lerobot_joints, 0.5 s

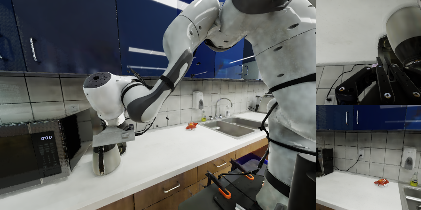R joints 30 17 28 -119 -65 129 109, 436 460 219, 63 -13 -77, 16 99 -3, 10. Camera -56 454 437, 92 -38 -13, -39 -92 -4
{"j1.pos": 30.3, "j2.pos": 17.0, "j3.pos": 27.9, "j4.pos": -118.8, "j5.pos": -64.9, "j6.pos": 129.4, "j7.pos": 108.6, "grip.pos": 12}

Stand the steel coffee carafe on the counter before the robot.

{"j1.pos": 33.6, "j2.pos": 22.8, "j3.pos": 28.5, "j4.pos": -112.6, "j5.pos": -64.7, "j6.pos": 126.7, "j7.pos": 109.3, "grip.pos": 62}
